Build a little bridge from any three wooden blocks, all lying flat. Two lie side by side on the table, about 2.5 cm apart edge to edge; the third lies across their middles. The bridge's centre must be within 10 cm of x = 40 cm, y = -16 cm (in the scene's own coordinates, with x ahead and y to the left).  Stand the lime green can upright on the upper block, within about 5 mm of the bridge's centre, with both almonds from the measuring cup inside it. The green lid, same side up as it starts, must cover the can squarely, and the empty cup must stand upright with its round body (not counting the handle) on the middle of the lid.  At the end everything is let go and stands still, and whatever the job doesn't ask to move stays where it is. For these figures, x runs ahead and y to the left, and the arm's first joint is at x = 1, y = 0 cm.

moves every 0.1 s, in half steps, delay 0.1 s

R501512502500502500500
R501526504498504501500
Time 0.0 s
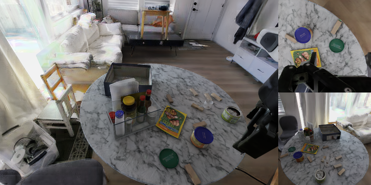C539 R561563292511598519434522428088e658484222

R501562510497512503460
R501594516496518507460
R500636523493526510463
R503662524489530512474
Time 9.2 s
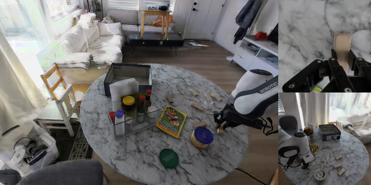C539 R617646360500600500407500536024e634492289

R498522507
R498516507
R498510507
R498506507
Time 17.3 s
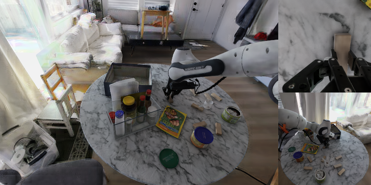C539 R560650420500600500401500485024e613545319

R499500498500500500475
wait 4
R501494498
R501486498
R508468491
R516450485498502501490
R539432462498508501490
R561420438498512501490
R576424419496516501490
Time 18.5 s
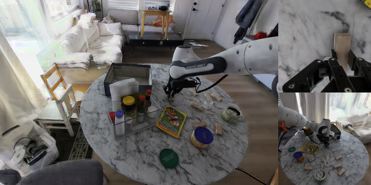C539 R561646420500600502401501485024e613540318

R585430404494520502490
R584438396494520502490
R563454409494516502490
R560456407494516502490
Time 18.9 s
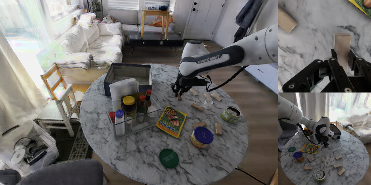C539 R572638414501600502400501491024e618524314

R560456407497518503490
R566452406497520503490
R554458420497518503490
R556456419497518503490
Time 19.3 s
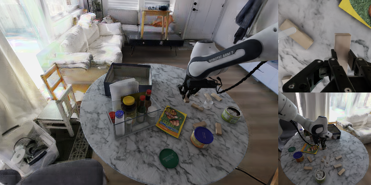C539 R580634405501600501400501497024e622513308

R557456417499518504490
R564456411499520504490
R549462425499516502490
R552468422499516502490
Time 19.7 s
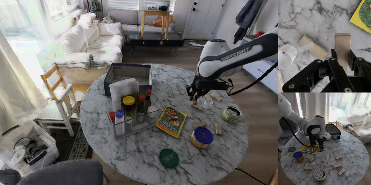C539 R589631397501600500400501503024e626504302

R553476418499518504490
R562482411499520504490
R569490409499522504490
R571496408499522504490
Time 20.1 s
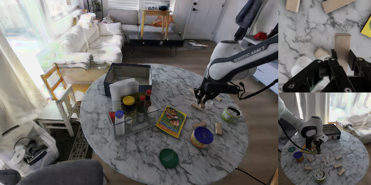C539 R598630388501600500400501510024e629498296

R569500407501522504490
R547496426501518502490
R545498426501518502490
R547500426501518504490
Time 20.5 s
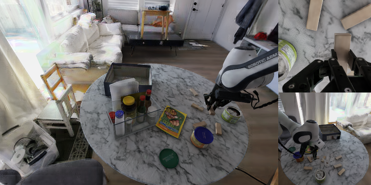C539 R608632379501600500402501517024e632493290

R556504421501520504490
R546500435501518504490
R547500434501518502490
R549502432501518502490
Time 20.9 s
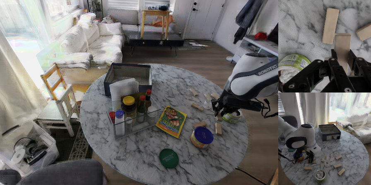C539 R616635371501600500403501524024e634491287

R553506426501520504490
R552518429501520504490
R546524437501518504490
R535526448501514502490
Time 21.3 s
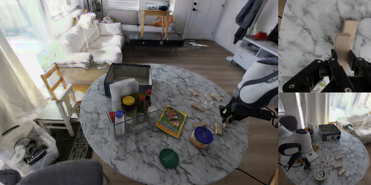C539 R625639362501600500405501531024e636489285

R520516463501510502490
R510518476501508502490
R502520485501506504490
R499524490501506504490
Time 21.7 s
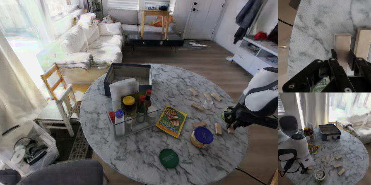C539 R629643357501600500406501534024e637489285

R500526492
R498524494
R496520495
R494518495
